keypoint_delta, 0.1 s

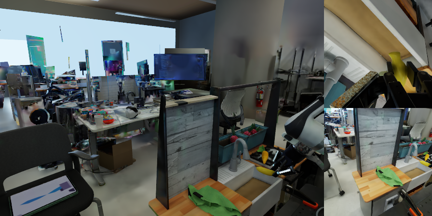R 545 522 778, -39 88 27, -14 23 -96, 24. Camera 636, 0 25 97, 100 0 0

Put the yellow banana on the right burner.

R524504526502498501500487548
